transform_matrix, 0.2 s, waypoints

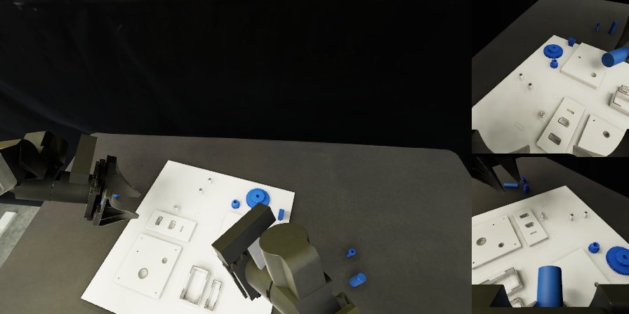R 328 -6 86, 53 61 -58, 75 -66 -1, 29. L 420 241 94, 26 -80 -53, -94 -34 5, 53. Camera 198 -25 569, 62 9 -78, 10 -99 -3
right matrix: 0.388 0.754 0.530 0.328 0.437 -0.657 0.615 -0.006 0.812 -0.007 -0.584 0.086; gripper: 0.029
left matrix: 0.219 -0.940 0.261 0.420 -0.490 -0.337 -0.804 0.241 0.844 0.048 -0.534 0.094; gripper: 0.053

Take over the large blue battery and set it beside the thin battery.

right matrix: 0.250 0.878 0.409 0.338 0.465 -0.479 0.744 0.005 0.849 0.005 -0.528 0.101; gripper: 0.000
left matrix: 0.106 -0.981 0.161 0.408 -0.540 -0.193 -0.819 0.204 0.835 0.000 -0.551 0.112; gripper: 0.052
